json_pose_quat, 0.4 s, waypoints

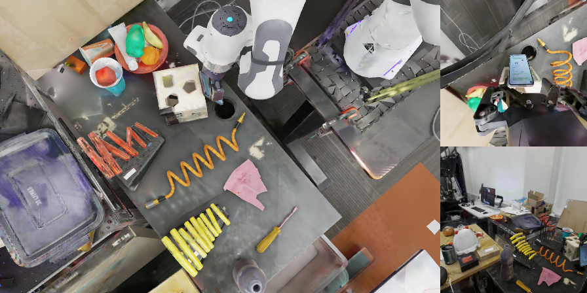R 384 -226 168, 12 -6 -99, 47 89 1, 84. Camera 584 72 1186, -10 -12 -99, -78 62 0
{"arm": {"position": [0.384, -0.226, 0.168], "rotation": [0.067, 0.239, 0.969, -0.012], "gripper": 0.084}}

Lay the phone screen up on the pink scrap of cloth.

{"arm": {"position": [0.385, -0.233, 0.154], "rotation": [0.072, 0.239, 0.968, -0.014]}}
